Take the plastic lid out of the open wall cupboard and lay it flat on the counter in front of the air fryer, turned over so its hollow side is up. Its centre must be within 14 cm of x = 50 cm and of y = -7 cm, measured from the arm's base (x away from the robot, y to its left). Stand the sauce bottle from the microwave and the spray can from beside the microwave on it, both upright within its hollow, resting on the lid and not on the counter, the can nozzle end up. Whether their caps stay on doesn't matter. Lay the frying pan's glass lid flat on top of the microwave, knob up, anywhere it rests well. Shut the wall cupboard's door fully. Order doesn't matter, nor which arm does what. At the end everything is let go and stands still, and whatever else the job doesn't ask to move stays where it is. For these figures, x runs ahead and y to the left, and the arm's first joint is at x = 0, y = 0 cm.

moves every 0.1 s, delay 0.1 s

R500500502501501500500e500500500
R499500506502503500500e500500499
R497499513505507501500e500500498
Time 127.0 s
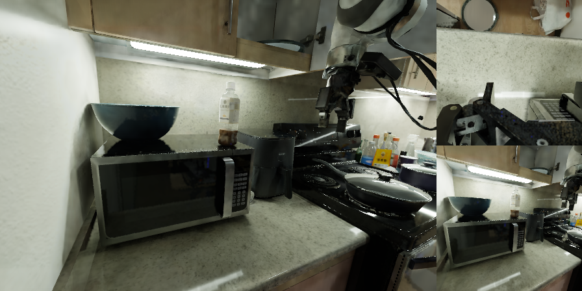C512 R582515374489598485413483453088e628442270

R495498523509512501500e501500497
R493496531512517502500e501500496
R492494537515521503500e502500494
R492490542517525505500e502500492
R492485545519528507500e503500490
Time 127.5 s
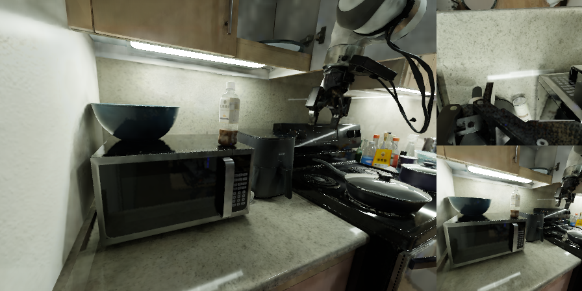C512 R579514384485599499407485466088e628442270

R493479547520531509500e503500488
R494473547522533512500e504500486
R496466547523534515500e505500484
R497459544523535518500e505501482
R499453540523534521500e505501482
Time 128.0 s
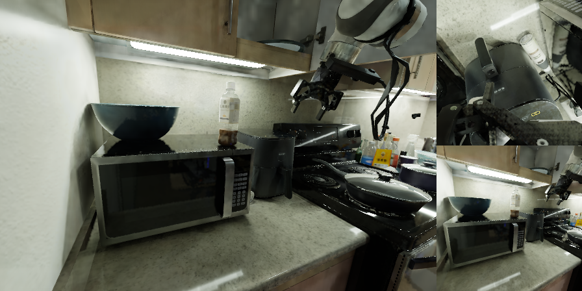C512 R574504406475590536404473502088e628442269

R500447536523534524500e505501482
R501443530523532527500e504501482
R502439524522530530500e504501482
R503437517522527532500e503501482
R505435510521524533500e503501482
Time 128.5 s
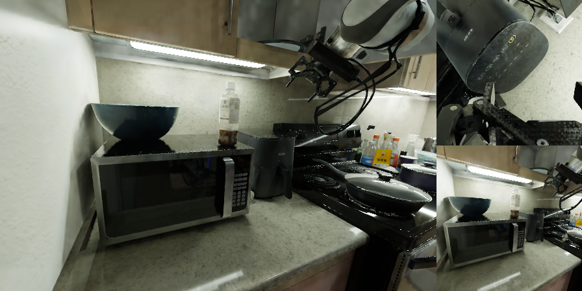C512 R572484420470566568422441523088e629443266

R506436503520521534500e503502483
R507437496518517534500e503502483
R508440491517514534500e503502484
R509444486516511532500e502502485
R509449483515508530500e502502486
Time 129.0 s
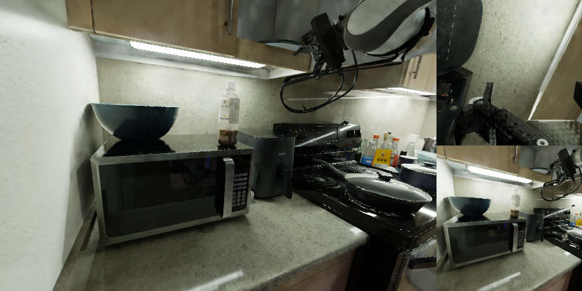C512 R573457422467528590465408516088e629443262

R509455481513506528500e501502487
R509462481511504525500e501502488
R508469481509503521500e500501488
R508476484507502516500e500501490
R506484487504501511500e500501491
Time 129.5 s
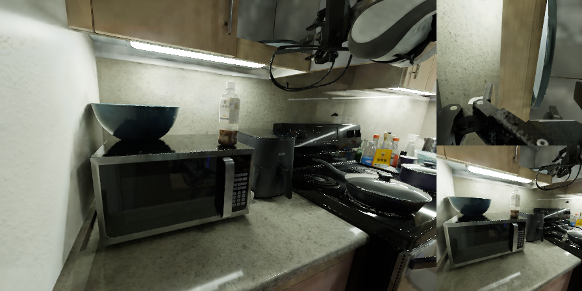C512 R574443418467504594494400502088e630443260

R506491491502501507500e500501492
R505495493501501504500
R505497494
R504498495
R504498495
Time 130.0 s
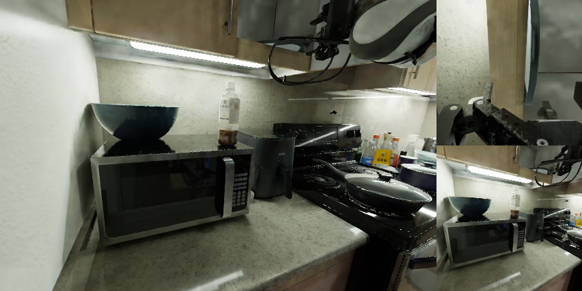C512 R575441416467501594499400501088e630443259

R504498495
R504499495
R503499496
R501500498
hold
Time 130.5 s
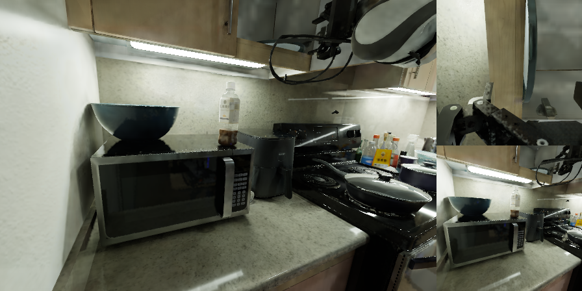C512 R576440415468500595500400500088e629443258

hold
hold
hold
hold
R493497514500500500468
R485495527500500500468
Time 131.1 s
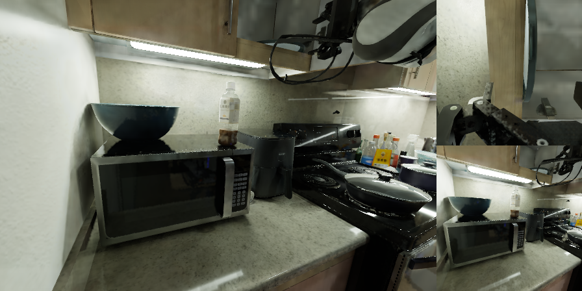C512 R576441415468500595500400500087e629443258

R480493538500500500470
R481493537500500500480
R483494539500500500471
R486495537500501500481
R488494535500501501482
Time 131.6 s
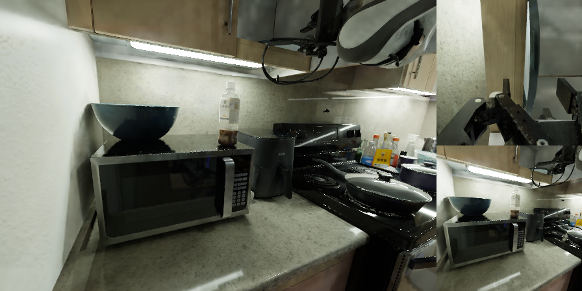C512 R571440423467500594499400500051e626442265

R489494531500501501491
R490495528
R491495524
R492495521
R492495519
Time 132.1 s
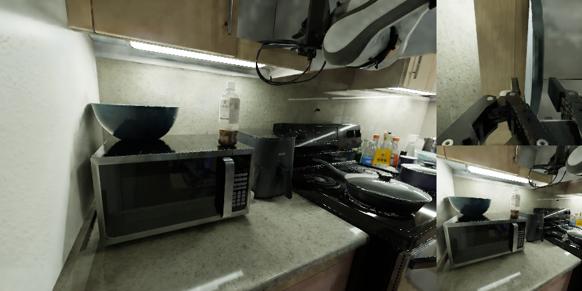C512 R568439431468500595499400500037e622442273

R493496518
R493497517
R494497516
R495498514
R496498511
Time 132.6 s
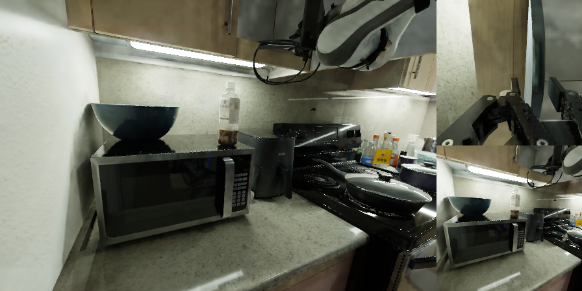C512 R567439434468499595500400499037e621443276

R497498509
R497498508
R497498508
R497499507
R497500505
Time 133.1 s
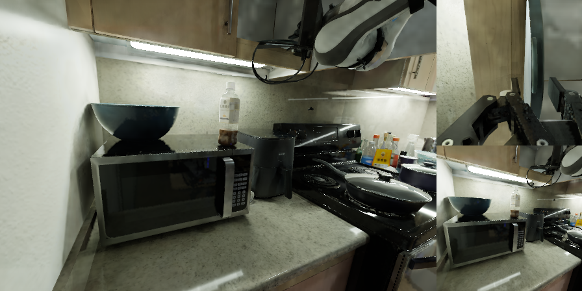C512 R567438435468499595501400499037e621443278

R498500503
hold
hold
hold
R500501498
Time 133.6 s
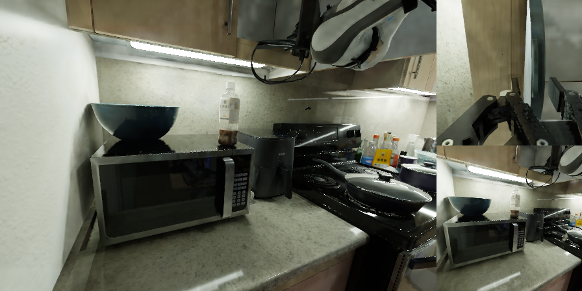C512 R566438437468500595500400500037e620443279

R500501498
R500501498
R500501498
R500501498
R500501498
R500501498
R500501498
R501501498
R501501498
R501501499
R501501499500500500463
R501501498500500500463
R501500498500500500465
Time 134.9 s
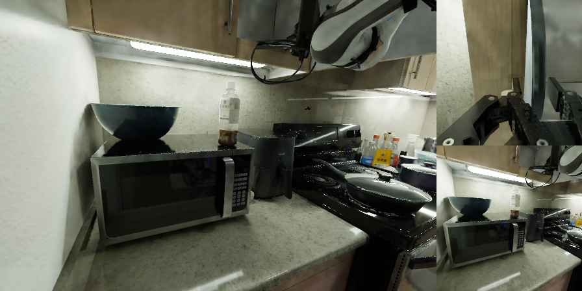C512 R566438436468500595500400500025e620443279

R501500499500500500475
R501502500500500500483
R500504501499500500484
R500504501499500500484
R500504501
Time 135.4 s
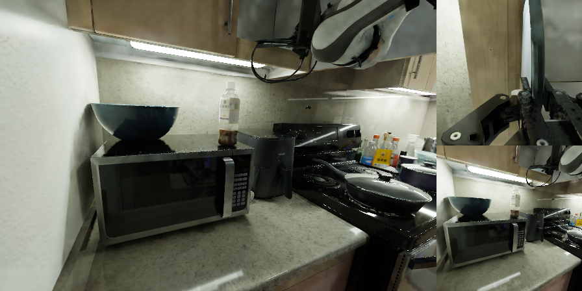C512 R566437436468499595500400499017e621443277

R500504501
R500504501
R500504501
R503497488500499498490
R507490475500498497490
R510483463501497496490
R509474447502494491490
R507467436504491487490
R505460428506488484490
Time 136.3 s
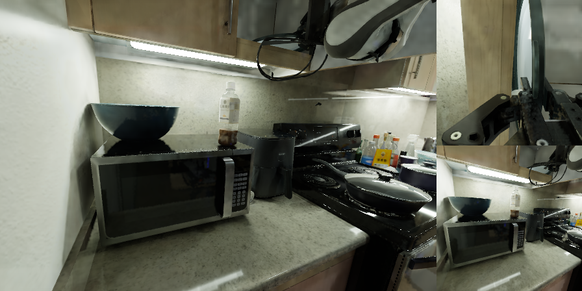C512 R568434428465500594493400498016e626443271

R505455424508487483490
R505456429509487484490
R505458435509488484490
R503460442510489485490
R503463445509489484490
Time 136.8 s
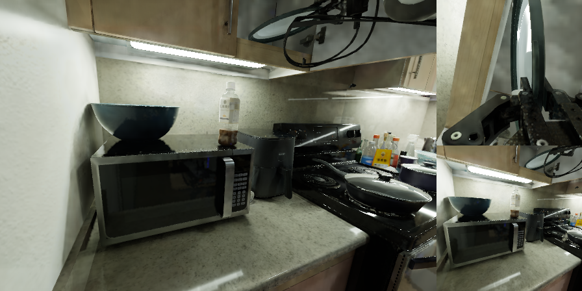C512 R569423404451505587471405490016e649448256

R504465446509488484490
R505467451508489485490
R508475451506488483490
R511482450504488480490
R514495455501488479490
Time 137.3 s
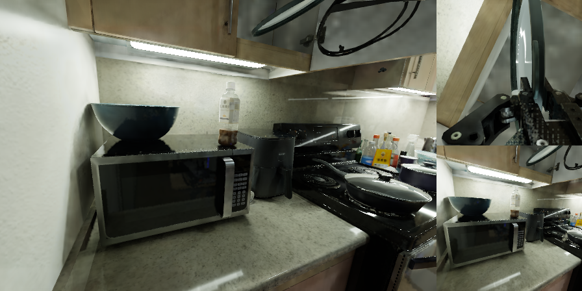C512 R569420389442515580455412483016e665456252

R517502460498489479490
R518511472496492481490
R518516482494494483490
R514512490495496486490
R512513496495497488490
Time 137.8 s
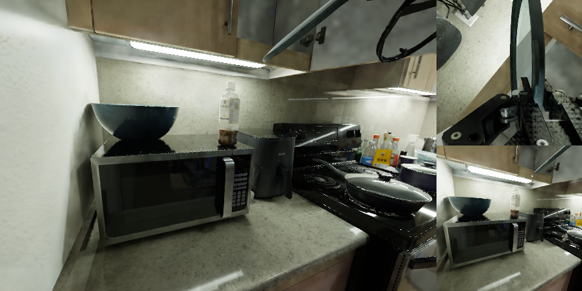C512 R574434375440543568433427487016e678465252

R510515500494498489490
R511517503493498490490
R509519504493498489490
R507520505493498489490
R505521505494499488490
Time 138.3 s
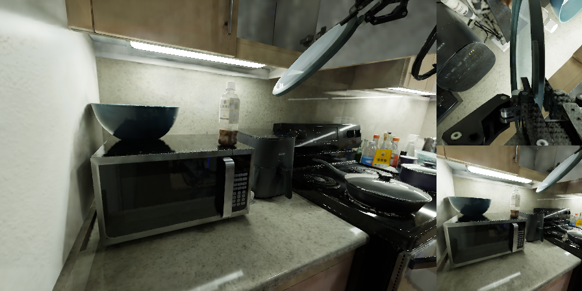C512 R578451373446562557422438495016e678465252

R501522506494499487490
R498523506495499486490
R497523507495499486490
R495524507496499486490
R493524507497498485490
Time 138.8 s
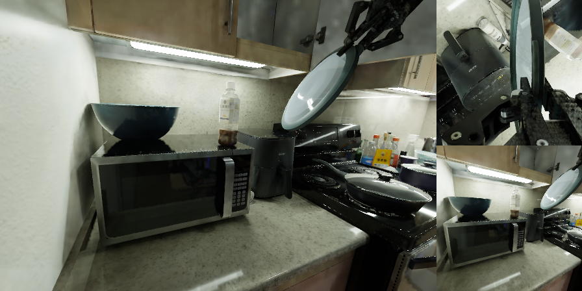C512 R578467371457577547412452499016e676463254

R492524507497498485490
R489524506498498484490
R486523506499498484490
R484522505500498483490
R483522506501498483490
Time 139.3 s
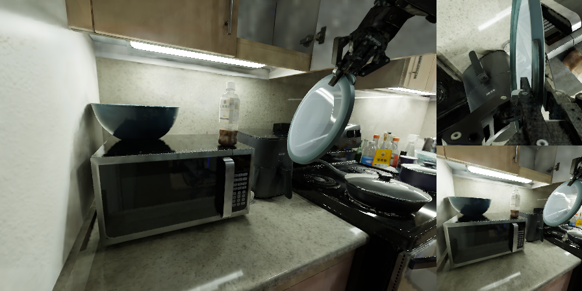C512 R575485368472589536405470498016e670457257

R482522507502497482490
R481522508503497482490
R482523509503497481490
R482524510504496480490
R483522512504496481490
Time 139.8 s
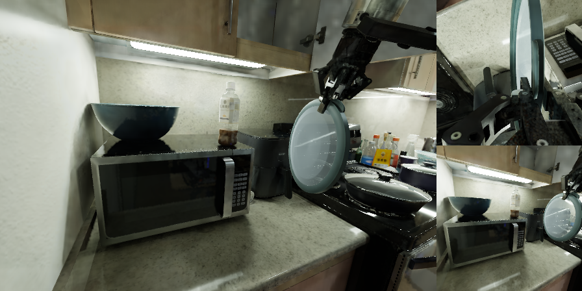C512 R569502365491595530401492494016e660451261

R484523514504496481490
R485525515504496480490
R487521516505497482490
R487523517505496481490
R488525518506496480490
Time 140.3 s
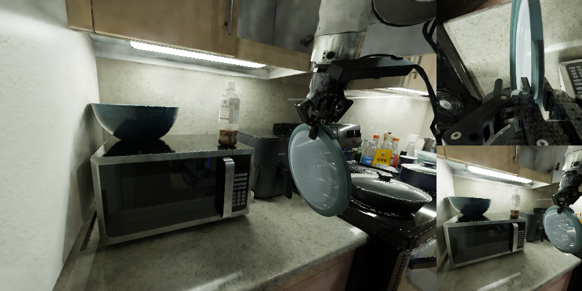C512 R566519363514595527403518487016e646446266

R490528520506496479490
R491530521507496478490
R493531523507496478490
R494532524508496478490
R496532526509497479490
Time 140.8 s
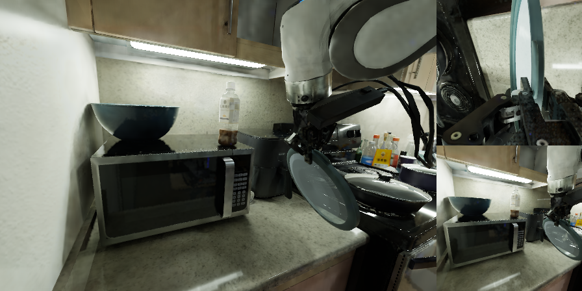C512 R566534364536589529411542481016e632443272

R497533527509496479490
R499533528509496479490
R500533529509496479490
R501533530510496479490
R500534531510495479490
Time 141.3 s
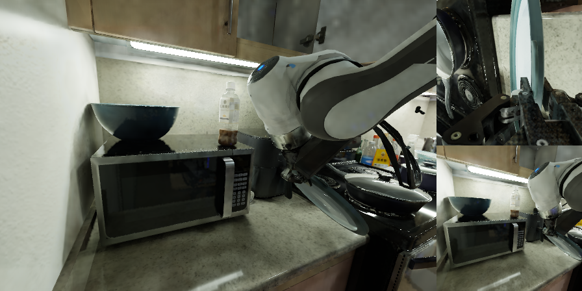C512 R571550368558574535428567479016e615444280

R499534531510495479490
R498535531509495479490
R496535532509495480490
R494533531509495482490
R490526529508496486490
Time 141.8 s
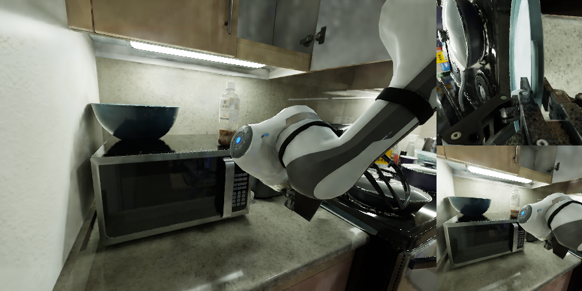C512 R578566373575550543454586479016e596450288

R488522526507496489490
R486517524507496491490
R485514523507496492490
R485512521506496494490
R484510519506496495490
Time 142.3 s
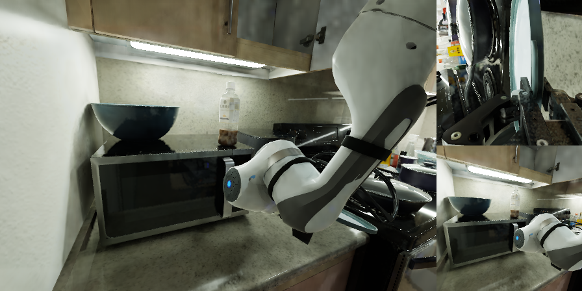C512 R581574376580538545467592480016e585457294

R484509518506496496490
R484507517506496497490
R484508516505496497490
R483506516505497498490
R483505515505497499490
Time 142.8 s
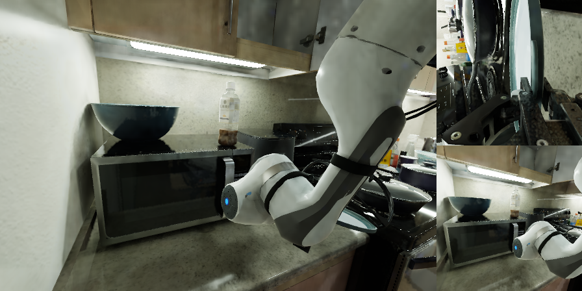C512 R582578378582532547475595481016e580461296

R483504515505497500490
R482503515505497501490
R482501514505497501490
R483500514505497502490
R483500513505497502490
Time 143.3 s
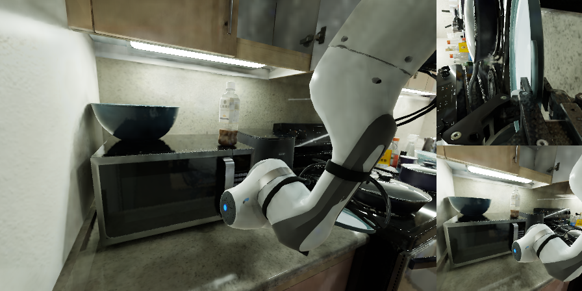C512 R582579378583530547476595481016e578463297

R483500513504497502490
R485501511503497501490
R490502507
R495502504
R500502501
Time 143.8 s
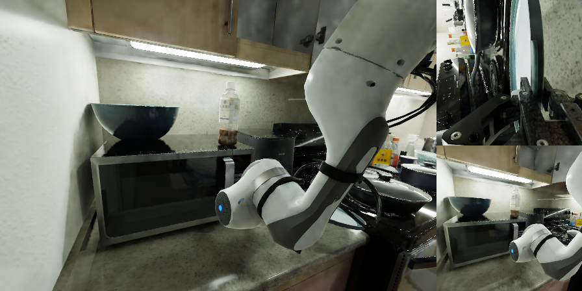C512 R577579382581529551476596484016e576464298

hold
R502499500
R502499500
hold
hold
hold
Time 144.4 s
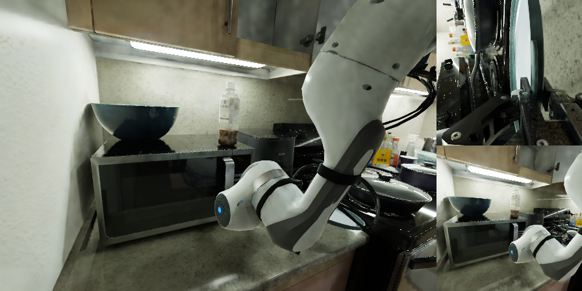C512 R578579382581528551476596485016e576465298

hold
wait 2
R500512499501500500490
R500523498501500499490
R500532498502500498490
R500536499502500497490
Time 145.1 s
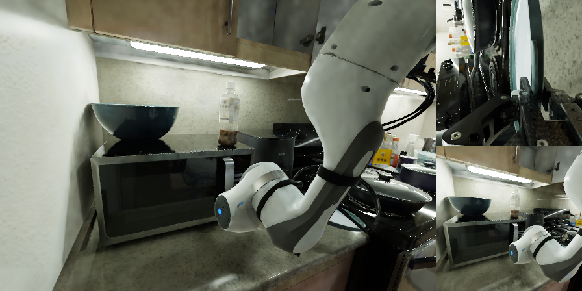C512 R578582381581528551477596485016e575466299

R499531501
R497528503499500502490
R496524503497500506490
R495521503496500509490
R496519502495501510490
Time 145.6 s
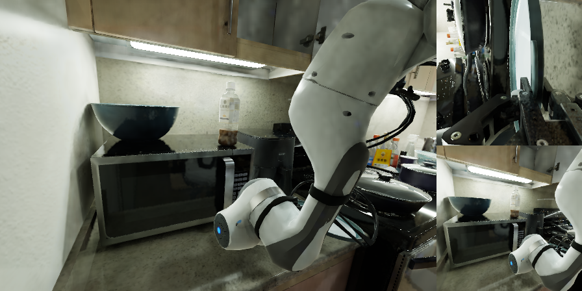C512 R578590381581528551477596484016e571471301

R497515500496501508490
R498516499495501509490
R498517497494501510490
R499518496493501511490
R500516495493501510490
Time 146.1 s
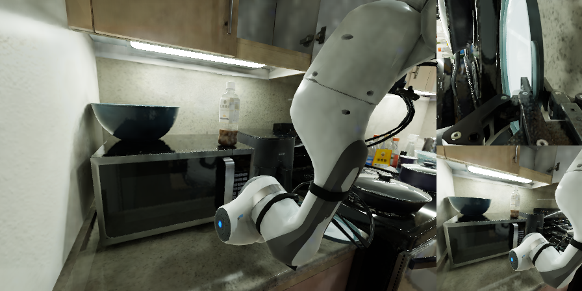C512 R577593382579534551471594482015e572470302

R501513494494501508490
R502510493495501506490
R502508492495501505490
R502508492495501504490
R502508492496501504490
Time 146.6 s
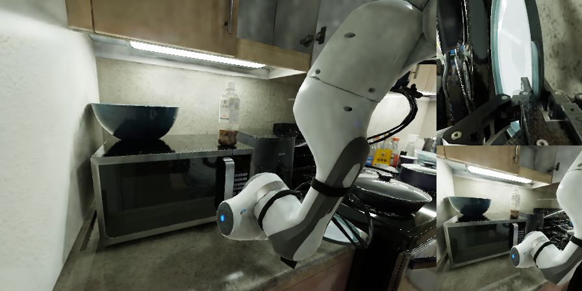C512 R576595383577539550467592480014e573469303

R502508492496501504490
R502506493496501503490
R501503495497501502490
R501500498
hold
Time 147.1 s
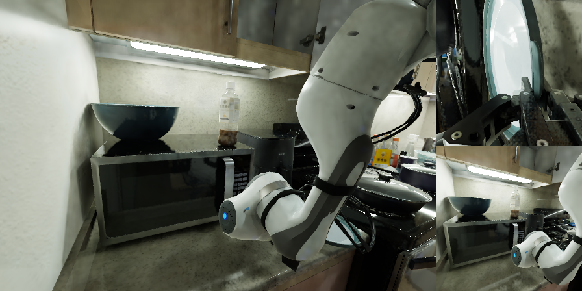C512 R577597380576543548463590477014e574468303

hold
R501500501500500499514
R501500501501500499511
R500500501501500499511
hold
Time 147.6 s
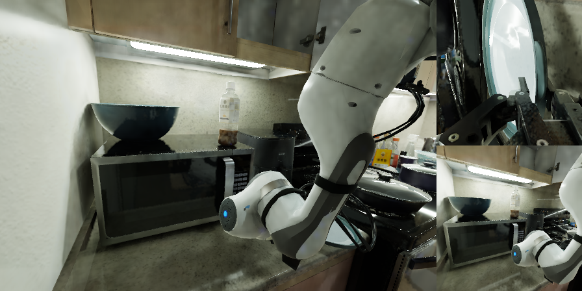C512 R577597380576544547463590477025e575468303

hold
hold
hold
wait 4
R484490495500499502500
R468479489500498505500
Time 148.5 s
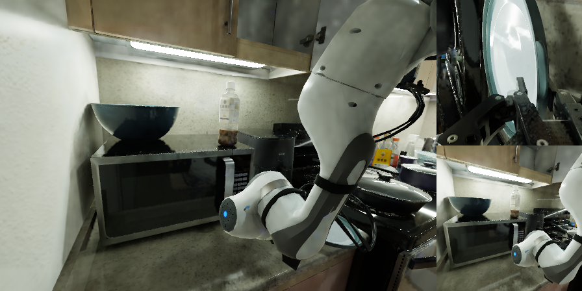C512 R577596380576544548463590477025e575467302

R471471500498497513505
R481464513496495519505
R496462526494495524508
R508462534493494527500
R514463536493493528507
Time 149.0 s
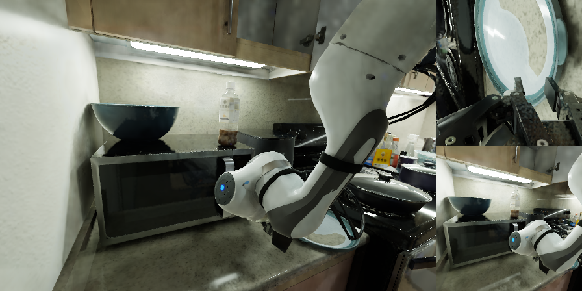C512 R567587386564559549447580473033e584460299

R514465535494491528500
R512466531495491527506
R509467529495490526500
R505471528496490527507
R501474527496490527500
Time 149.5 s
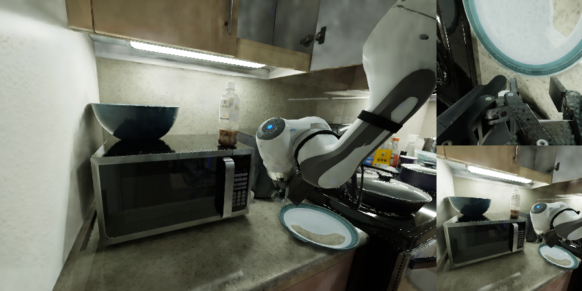C512 R571576402536579550426556464041e601451297

R494482524496491528508
R488489522497490528500
R479499518498490527508
R474507516500489527500
R468516515501489526508
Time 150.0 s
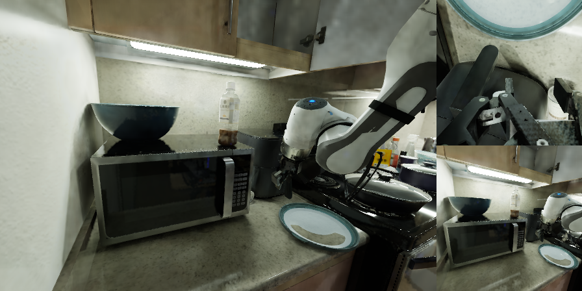C512 R566571412500587549415526454053e609450300

R464524515501489526500
R466528517502491522508
R471527519504493518500
R476522520504495515500
R479518520504497511500
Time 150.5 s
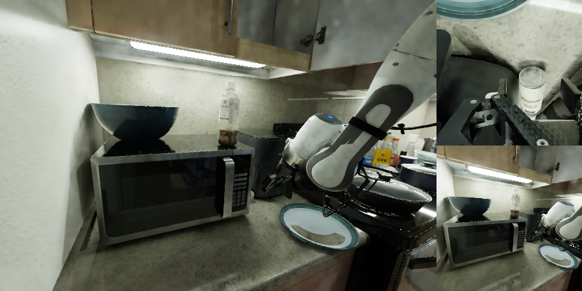C512 R556579415475584549416506446062e610455311

R481512519504497509500
R484508517504497508500
R488503513503498506500
R492503511503499505500
R493502511503499504500
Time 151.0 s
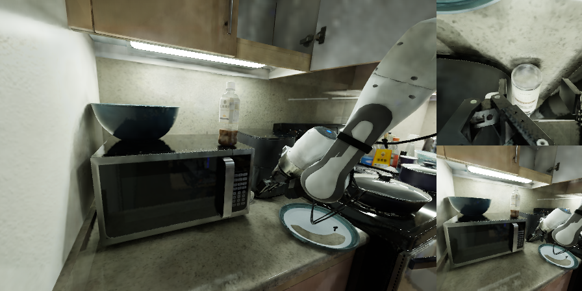C512 R551585419467580550417500445062e609462320

R493503510503499503500
R493504511503499503500
R493504511504499503500
R494503509504499502500
R495501508503499502500
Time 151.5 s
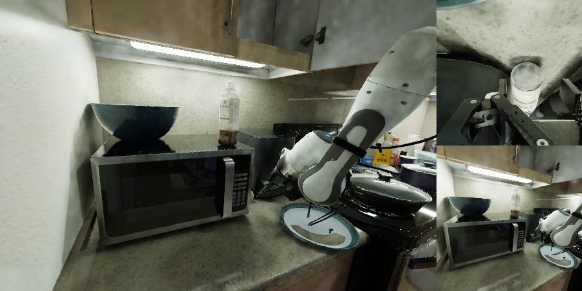C512 R550587421465578552417499444062e609464323

R496499506
R497497506
R498497505
R498497504
R499498504
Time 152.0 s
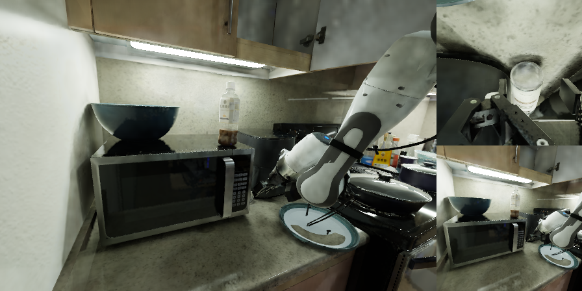C512 R549587422464577552417499444062e608465323

R500499503
R500500502
hold
hold
hold
